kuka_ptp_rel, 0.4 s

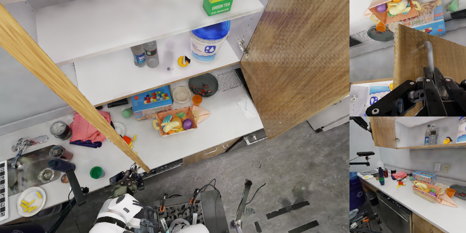R joints 10 -63 23 -139 -17 116 49, 328 149 592, 74 -24 -62, 31 95 1, 10. Camera 202 4 1356, 39 -7 -92, -17 -99 0

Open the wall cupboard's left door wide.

PTP_REL {A1 -2.68, A2 1.17, A3 7.17, A4 5.18, A5 2.66, A6 -6.04, A7 5.22}
GRIP(0.0)
